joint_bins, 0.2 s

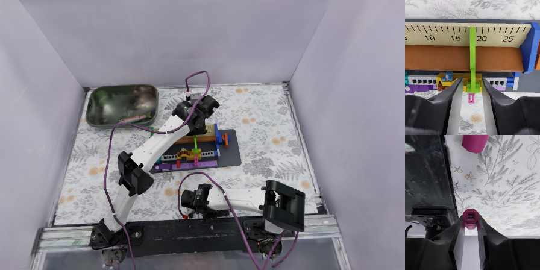R joints 73 95 55 -64 4 -19, 77 -137 46, 2 -24 -97, 100 6 0, 18. L joints -46 133 140 -77 -23 -45, 376 -20 171, 51 5 -86, 7 -100 -2, 25. Camera -81 -27 966, 48 -3 -88, -4 -100 1

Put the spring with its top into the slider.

127 127 129 134 131 136 0 127 124 124 127 129 124 70
